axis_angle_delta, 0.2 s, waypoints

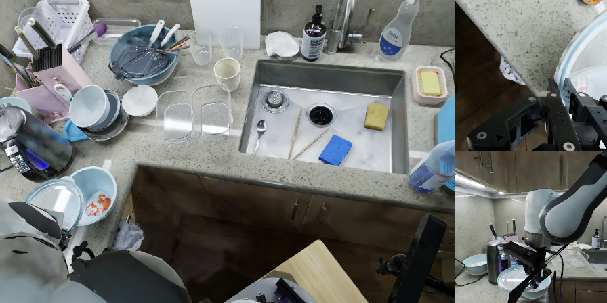R 479 235 145, 11 1 -99, 98 17 11, 11. Camera 50 -117 964, 42 -15 -89, -53 -84 -11

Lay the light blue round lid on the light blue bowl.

position: 0.7 -4.8 0.1; rotation: 0.58 -0.82 0.03 1.0; gripper: 0.0
